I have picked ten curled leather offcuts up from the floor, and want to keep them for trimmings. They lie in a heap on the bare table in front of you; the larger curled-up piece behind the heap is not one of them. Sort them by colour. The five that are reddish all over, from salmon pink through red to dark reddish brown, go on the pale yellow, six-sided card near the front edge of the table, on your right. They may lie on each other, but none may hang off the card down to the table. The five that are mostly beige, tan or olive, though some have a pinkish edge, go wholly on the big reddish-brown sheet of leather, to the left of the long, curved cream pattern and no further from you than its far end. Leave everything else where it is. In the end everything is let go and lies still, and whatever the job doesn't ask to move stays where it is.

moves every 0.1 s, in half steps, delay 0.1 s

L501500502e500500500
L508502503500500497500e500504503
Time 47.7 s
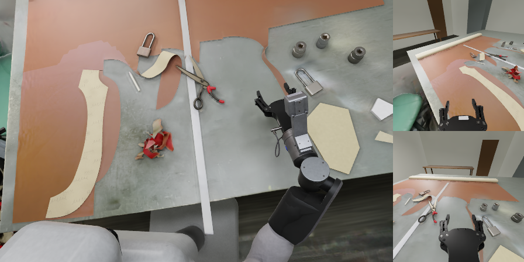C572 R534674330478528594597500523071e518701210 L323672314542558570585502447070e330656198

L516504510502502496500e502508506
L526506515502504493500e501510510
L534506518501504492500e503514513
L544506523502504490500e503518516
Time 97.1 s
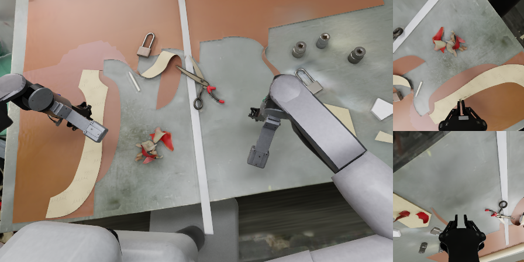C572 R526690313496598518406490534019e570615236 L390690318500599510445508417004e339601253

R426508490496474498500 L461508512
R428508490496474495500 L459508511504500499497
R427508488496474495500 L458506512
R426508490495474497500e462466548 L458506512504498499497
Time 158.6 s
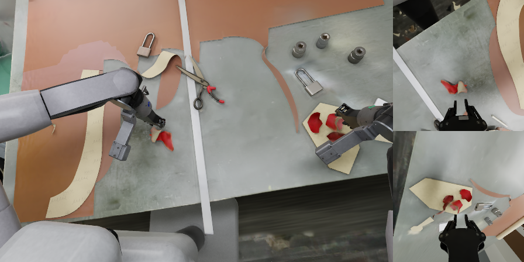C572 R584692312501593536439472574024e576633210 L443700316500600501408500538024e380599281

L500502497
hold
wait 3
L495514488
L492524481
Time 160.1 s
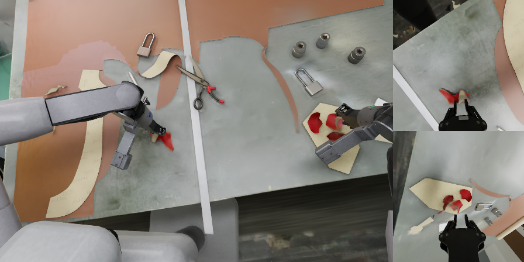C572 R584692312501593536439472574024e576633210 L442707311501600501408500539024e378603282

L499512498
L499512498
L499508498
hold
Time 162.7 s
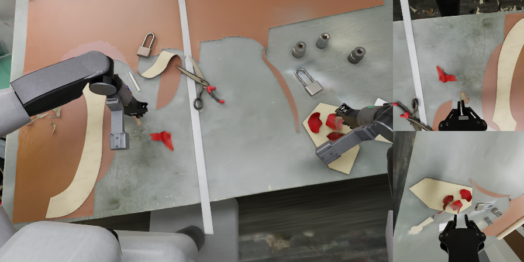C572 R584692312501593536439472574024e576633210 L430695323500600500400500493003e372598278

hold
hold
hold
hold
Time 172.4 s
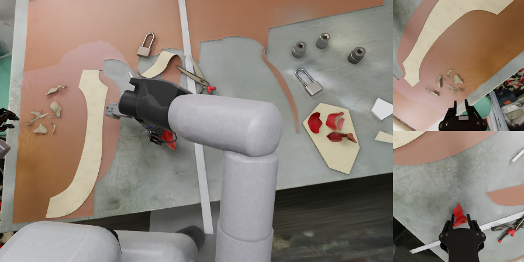C572 R451704309501600500534499594038e511596276 L322691321501596527432520429024e322628224

R578444496501466502490e563450457
R587440497500466500490e564448448
R591440499500464500490
R555462500500480500490
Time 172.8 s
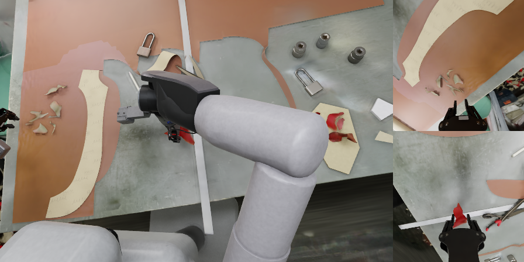C572 R466693308500600501510499600038e522589269 L322691321501596527432520429024e322628224

R523486502e519496489
R502498499e507506502
R497500497
hold
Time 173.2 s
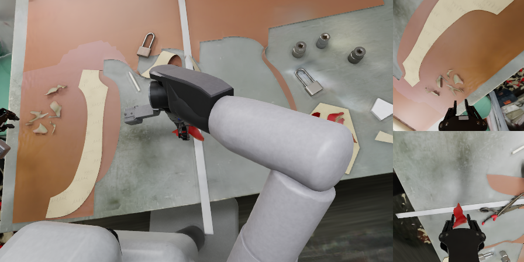C572 R471690308501600501505499600038e527586265 L322691321501596527432520429024e322628224

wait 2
R526496506503494500490
R554494511504490499490
R571492516504490499490e561514479
R571490516504488499490e567524480
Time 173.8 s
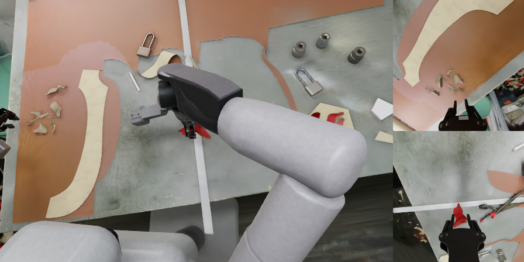C572 R478689310502600503499497600038e531586263 L322691321501596527432520429024e322628224

R566492512503488500490
R566494512503488500490
R570492514504490499490e559526474
R570490514506490498490e563536472
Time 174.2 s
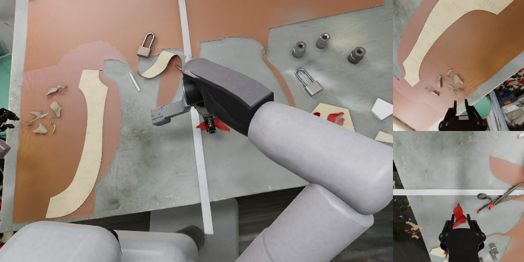C572 R492688313503600506489494599038e542589258 L322691321501596527432520429024e322628224

R563494512504490502490
R564494511504488502490
R571492513504488499490
R571492513504488499490e551536467
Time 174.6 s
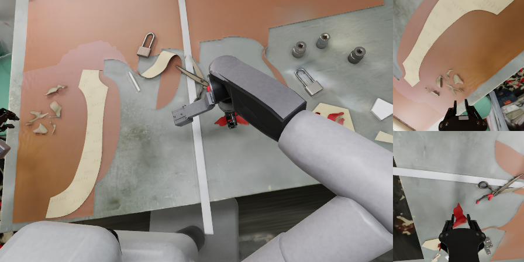C572 R505687316503599510480491598038e552594252 L322691321501596527432520429024e322628224

R573492512506490498490e552546466
R566496510504490502490
R566496507504488502490
R572494507504490499490
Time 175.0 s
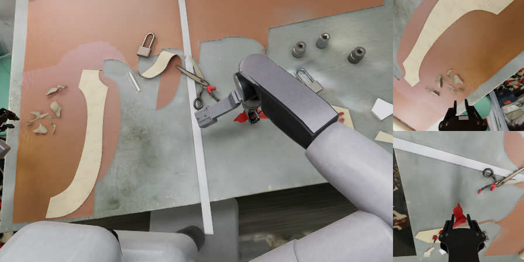C572 R519685318503599513470488595038e561600245 L322691321501596527432520429024e322628224

R573494506504490499490e537540463
R572494507506488498490e537548463
R569498504506490500490
R568498503506488500490
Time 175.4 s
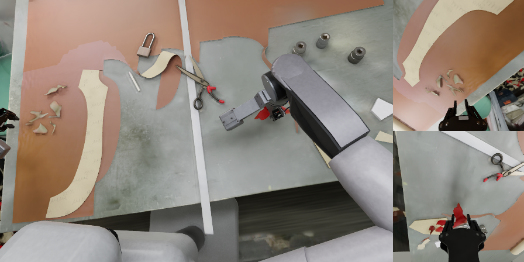C572 R534684319504598517461486591039e567607238 L322691321501596527432520429024e322628224

R572496502506488500490
R572498499504490499490
R572498499504490499490
R571498497504490499490e518542469
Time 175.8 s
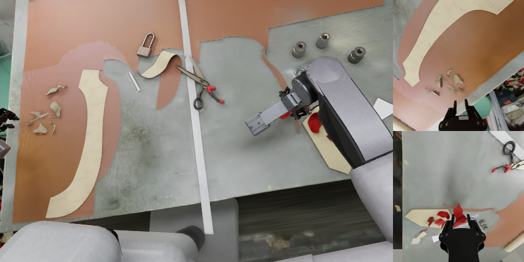C572 R548684319503598521452483586038e571612231 L322691321501596527432520429024e322628224

R574498497504490499490e517544470
R571500497506490500490
R571502497506490500490
R571500497506488500490
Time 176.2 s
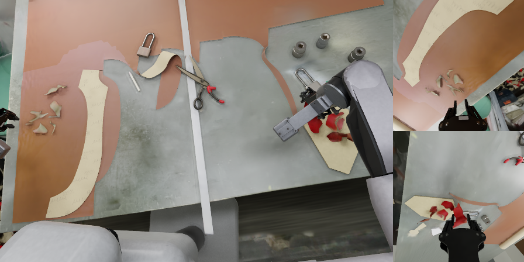C572 R562684319502597524444481581039e574619226 L322691321501596527432520429024e322628224

R567512498504492499490
R562526499504496499490
R543544498
R525550495
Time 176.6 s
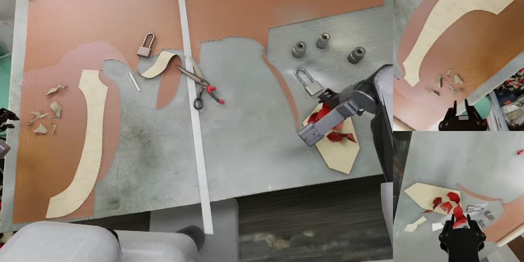C572 R574686319502596528439479577039e575622222 L322691321501596527432520429024e322628224

R512546495
R507528496
R505524496
R503524497
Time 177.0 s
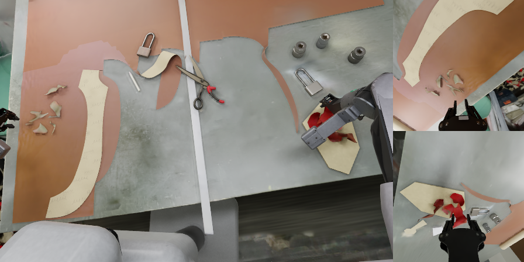C572 R577693319501596527439479577039e575623222 L322691321501596527432520429024e322628224

R503526497
R503522497
R504518499
R503516500
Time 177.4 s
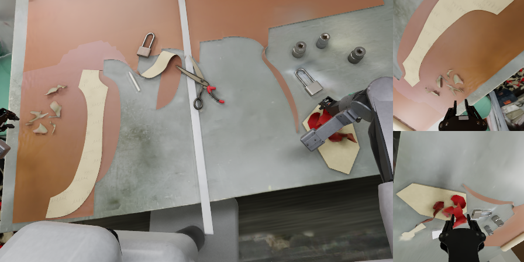C572 R577698318501596527439479577039e575624223 L322691321501596527432520429024e322628224

R503516500e500512503
R502516499e500512503
R502512496
R502508499
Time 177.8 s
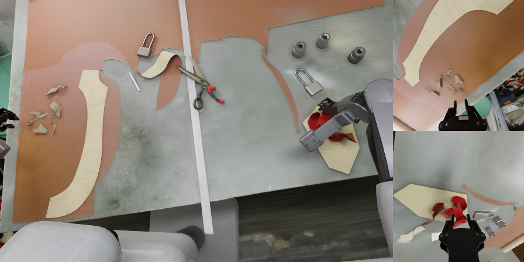C572 R577700318501596527439479577039e575625223 L322691321501596527432520429024e322628224

R500502500
hold
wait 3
R502486499500500500516
R503472497500500500516
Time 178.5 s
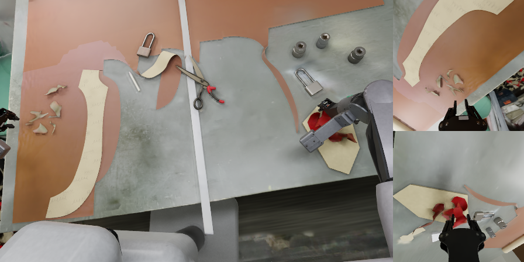C572 R578700318501596527439480577039e575625223 L322691321501596527432520429024e322628224

R512454498501500502514
R523444499
R543444501
R554450501
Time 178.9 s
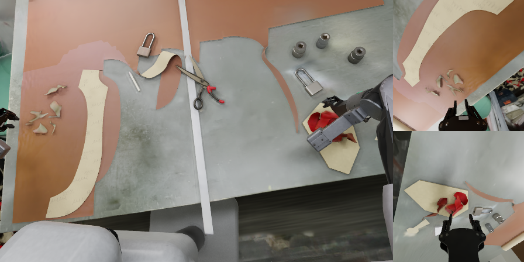C572 R581692317501597526439480577053e575625222 L322691321501596527432520429024e322628224

R559456502
R559456502
R537470503
R512486505
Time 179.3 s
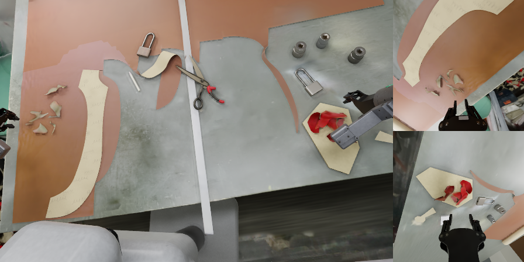C572 R592685316501596527440479577053e575623223 L322691321501596527432520429024e322628224

R498496504
R498496501
hold
hold
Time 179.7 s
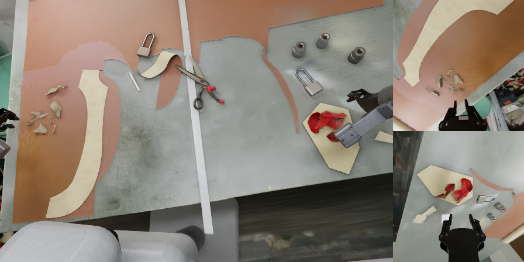C572 R593684317501596527440479577053e575623223 L322691321501596527432520429024e322628224

hold
hold
hold
hold
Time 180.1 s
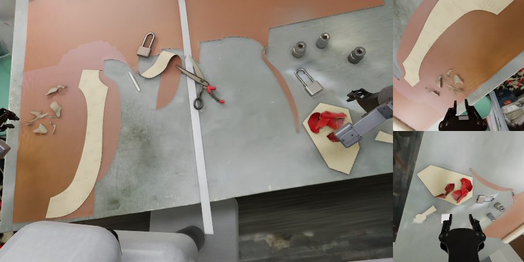C572 R593684317501596527440479577053e575623223 L322691321501596527432520429024e322628224

hold
hold
hold
hold
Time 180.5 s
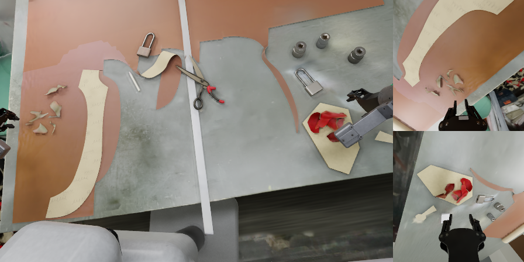C572 R593684317501596527440479577053e575623223 L322691321501596527432520429024e322628224

hold
hold
hold
hold
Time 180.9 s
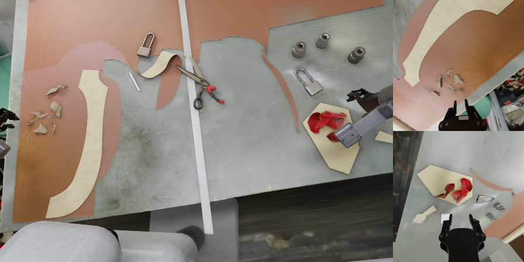C572 R593684317501596527440479577053e575623223 L322691321501596527432520429024e322628224

done
